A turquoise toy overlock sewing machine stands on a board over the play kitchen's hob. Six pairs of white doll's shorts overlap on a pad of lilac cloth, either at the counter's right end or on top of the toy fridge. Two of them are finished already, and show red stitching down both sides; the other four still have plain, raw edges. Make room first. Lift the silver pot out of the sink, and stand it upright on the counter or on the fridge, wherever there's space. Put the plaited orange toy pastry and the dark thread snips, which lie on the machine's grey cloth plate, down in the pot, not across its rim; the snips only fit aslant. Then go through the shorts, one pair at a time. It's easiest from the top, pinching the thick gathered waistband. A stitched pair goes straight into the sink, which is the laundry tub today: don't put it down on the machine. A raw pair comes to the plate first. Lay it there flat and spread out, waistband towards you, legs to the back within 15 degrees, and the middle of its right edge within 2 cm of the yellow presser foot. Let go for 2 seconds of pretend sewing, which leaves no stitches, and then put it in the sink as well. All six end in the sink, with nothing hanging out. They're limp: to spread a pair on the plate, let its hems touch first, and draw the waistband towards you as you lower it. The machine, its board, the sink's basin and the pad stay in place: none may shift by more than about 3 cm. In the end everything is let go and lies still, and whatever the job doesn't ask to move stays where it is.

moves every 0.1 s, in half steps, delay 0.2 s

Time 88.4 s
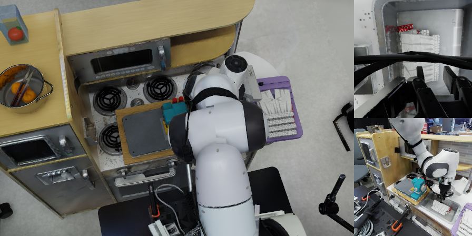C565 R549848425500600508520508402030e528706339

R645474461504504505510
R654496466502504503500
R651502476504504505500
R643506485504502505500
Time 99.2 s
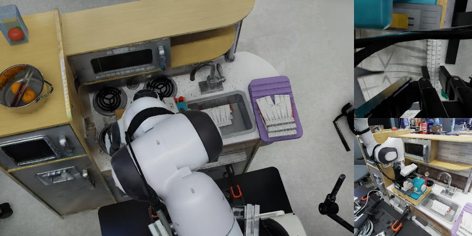C565 R483844382502600498532498405017e499686319

R490508536
R490504536
R488502537
R488502537
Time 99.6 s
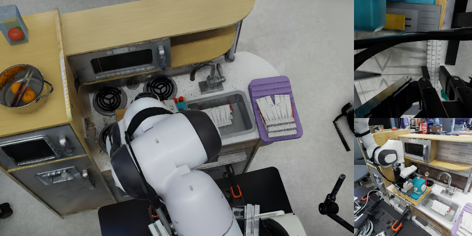C565 R483845382502600498532498405017e499687320

R490504533
R493506523
R497506512
R498504504
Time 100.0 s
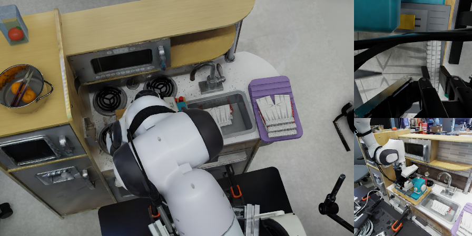C565 R482845386500600500532500405017e500688321

hold
hold
R500498497
R500498497
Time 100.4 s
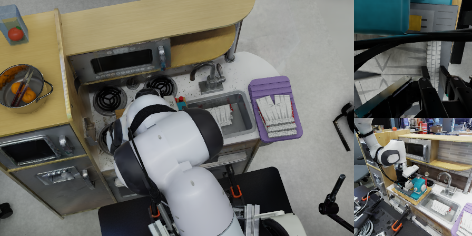C565 R482846387499600500532500405017e500689322

R500498497
R500498497
R500498497
R500498497
R500498497
R500498497
R500498497
R500498497
R503498498
R503498498
R503498498
R503498498
R503498498499500498525
R503498498499500498525
R504496499499500498525
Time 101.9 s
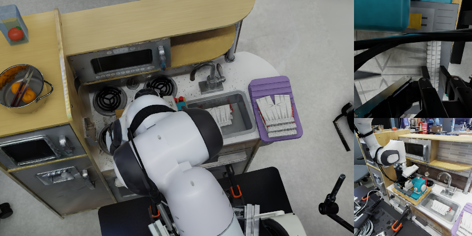C565 R481846387499600500533500405017e500689322

R504496499499500498517
R502488499499500498507
R498478497
R495470496
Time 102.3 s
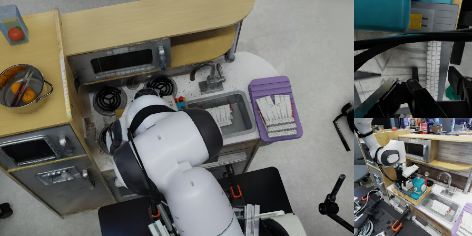C565 R481846387500600500533500406042e500688321

R495466494
R497472492
R498480491
R501488492
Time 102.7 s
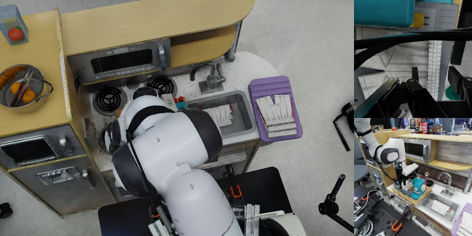C565 R481843387500600501534501406042e500687320

R502494493
R502496493
R501494494
R499494496
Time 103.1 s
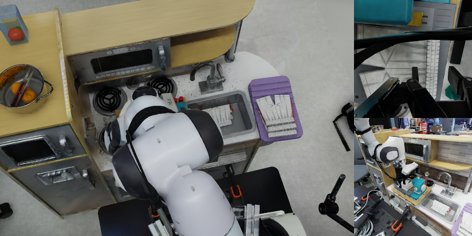C565 R481842387500600501533501406042e500686319

R499494498
hold
hold
hold
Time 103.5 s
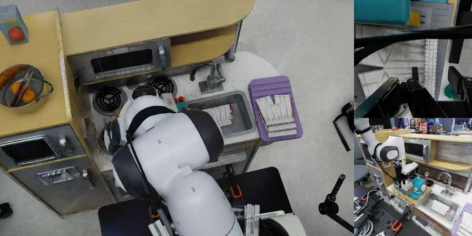C565 R481841386500600500533500406042e500686319

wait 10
R498514501
R497528502
R497540502
R495550506
R492544509
R488534514
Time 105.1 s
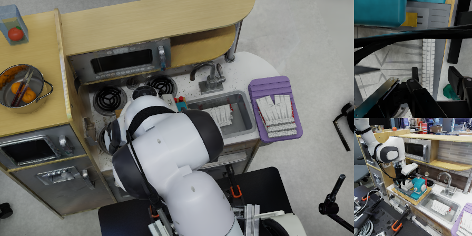C565 R482843385501600498533498406042e500686320

R485524517
R484518518505500504500
R485514517505500504460
R487514513502500503460
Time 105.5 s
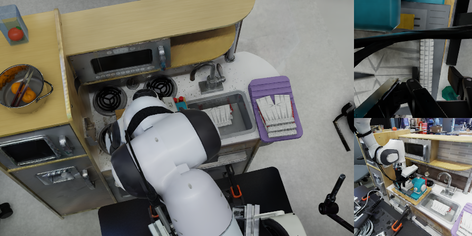C565 R482846385502600499533498406042e499688321

R493512508502502503461
R498508507500502503471
R500506500500502503480
R502506499498502501483
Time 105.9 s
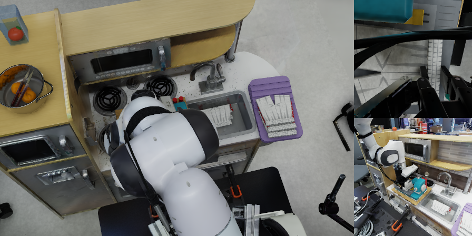C565 R480847387501600501534500406017e498690321

R499484498501500502483
R497462500501500502483
R491414502504500502490
R488368501
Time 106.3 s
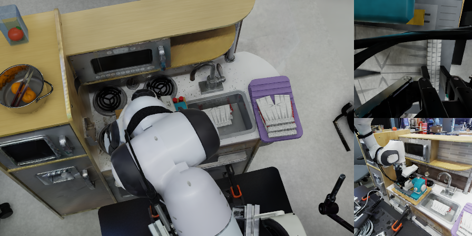C565 R480846387500600501533501406017e499688321

R488324497507500502490
R491298485506500501490
R496288472504500499490
R499290463504500499490
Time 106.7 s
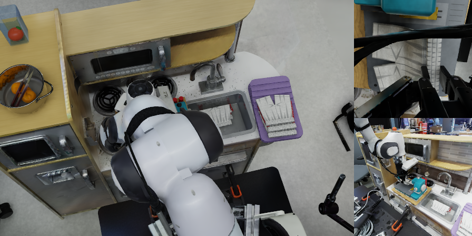C565 R476829393498600506533507406017e501680314

R519300470504500499490
R540312476503502500490
R592364497
R633412518497506500490
